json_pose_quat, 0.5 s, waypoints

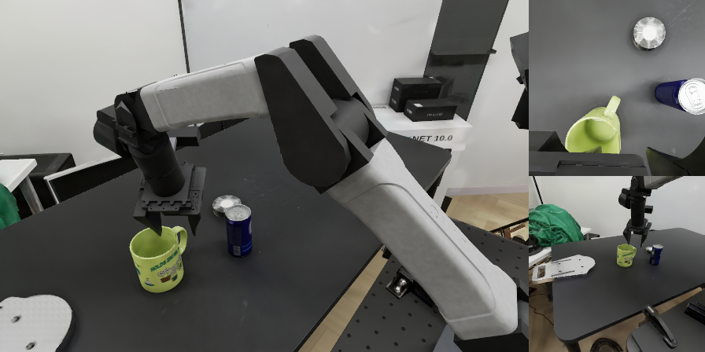R 492 79 124, 23 -29 -93, -75 -66 2, 60. Camera 72 304 540, 56 -62 -55, -74 -67 0
{"arm": {"position": [0.492, 0.079, 0.124], "rotation": [0.086, 0.896, -0.402, 0.166], "gripper": 0.060}}

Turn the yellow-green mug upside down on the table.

{"arm": {"position": [0.495, 0.086, 0.096], "rotation": [0.080, 0.899, -0.395, 0.172], "gripper": 0.048}}
